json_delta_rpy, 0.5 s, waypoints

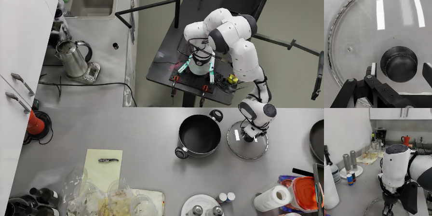R 368 424 54, 0 1 -100, -26 97 1, 70. Camera 1078 138 1518, -43 -16 -89, -35 94 0

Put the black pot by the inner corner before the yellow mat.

{"arm": {"position": {"x": 8.4, "y": -18.5, "z": 102.5}, "rotation": {"roll": -0.7, "pitch": 0.0, "yaw": -0.5}, "grip": 0.63}}
